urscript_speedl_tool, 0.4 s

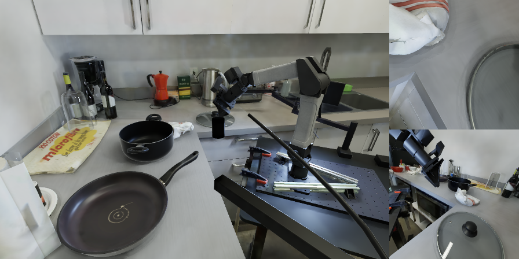R 147 399 999, -52 69 50, 36 -36 86, 65. Camera 543, 0 45 89, 100 0 0

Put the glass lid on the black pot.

speedl(in_tool([-0.089, 0.171, 0.029, -0.65, 0.33, 1.25]), a=5)
rq_move(1)
